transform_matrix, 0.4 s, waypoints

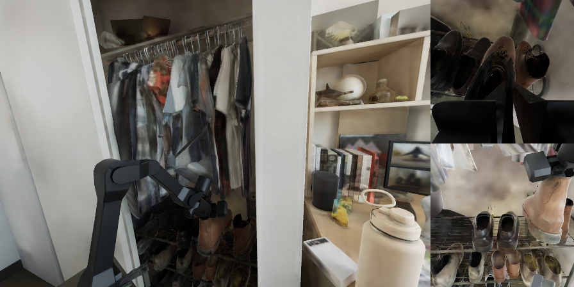R 455 26 26, 69 13 -71, 35 -92 17, 5. Camera -18 -379 467, 78 60 -18, 59 -80 -7
matrix: 0.633 0.353 0.689 0.455 0.367 -0.920 0.135 0.026 0.682 0.167 -0.712 0.026; gripper: 0.005

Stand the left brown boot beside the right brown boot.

matrix: 0.642 0.335 0.689 0.566 0.347 -0.929 0.127 0.030 0.683 0.158 -0.713 -0.042; gripper: 0.000
